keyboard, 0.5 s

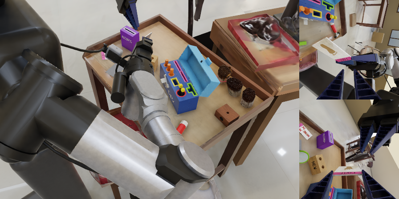R -35 588 699, -9 22 97, 43 -87 24, 55. L -46 548 750, 40 52 -75, 29 -85 -43, 20. Camera 853, 0 79 62, 100 0 0

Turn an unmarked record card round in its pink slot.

R> r3 s22 i5 q6 l36 x40 L> d3 r6 s5 k4 q1 j4 x1
